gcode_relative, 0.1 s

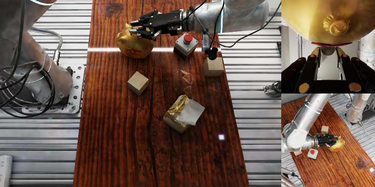R 322 196 142, -93 14 -33, -15 -99 -1, 24. Camera 361 -312 725, -1 37 -93, 100 1 -1

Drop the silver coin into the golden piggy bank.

G91 G1 X0.0 Y-0.1 Z-0.7 A0.0 B0.0 C0.0 S0.0
